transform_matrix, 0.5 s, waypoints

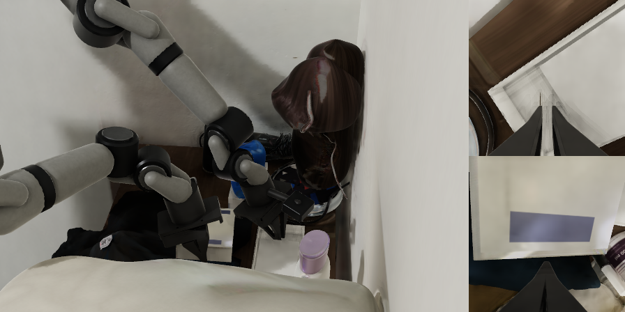R 439 -108 103, 27 -7 -96, 93 28 24, 0. L 552 50 25, 36 -4 -93, -54 -82 -17, 9. Camera 597 -948 934, -10 80 -59, 99 13 0
right matrix: -0.248 0.931 0.266 0.439 0.958 0.277 -0.075 -0.108 -0.144 0.236 -0.961 0.103; gripper: 0.000
left matrix: 0.761 -0.541 0.359 0.552 -0.565 -0.824 -0.043 0.050 0.319 -0.170 -0.933 0.025; gripper: 0.009

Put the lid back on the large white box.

left matrix: 0.762 -0.531 0.370 0.500 -0.559 -0.828 -0.038 0.074 0.327 -0.178 -0.928 0.081
